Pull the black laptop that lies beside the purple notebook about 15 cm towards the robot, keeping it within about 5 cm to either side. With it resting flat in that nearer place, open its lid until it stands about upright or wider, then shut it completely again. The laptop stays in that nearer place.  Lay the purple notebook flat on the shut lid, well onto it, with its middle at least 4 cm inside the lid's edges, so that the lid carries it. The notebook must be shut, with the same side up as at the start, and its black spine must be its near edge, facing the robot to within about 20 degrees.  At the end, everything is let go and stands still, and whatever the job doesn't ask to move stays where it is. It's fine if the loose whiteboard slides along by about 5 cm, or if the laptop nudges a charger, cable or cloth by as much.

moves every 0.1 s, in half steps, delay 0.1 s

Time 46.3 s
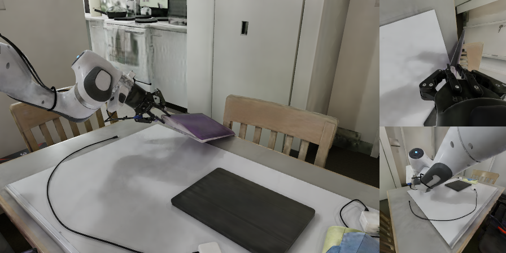C525 R480607501570567526562425524029e376529390

R513336463498484504490
R513330441497480508490
R511336425495476509474
R520358404493474511475
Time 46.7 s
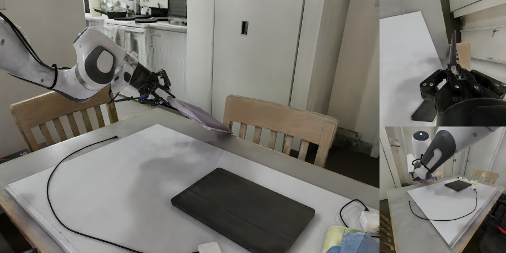C525 R485587498568566531560425528025e377516388

R528374391492470513475
R542400376492468513490
R547418371492464515490
R553432370492462517490
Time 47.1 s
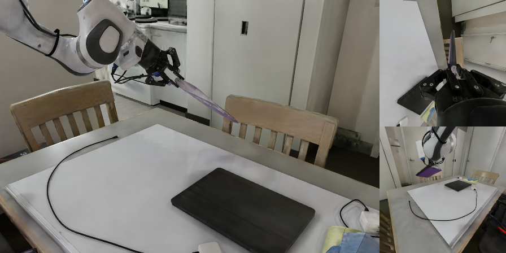C525 R494569484563569535558428538025e382494379

R554436372494462517490
R556432376496460518490
R554430378498460518490
R550436377500458514490
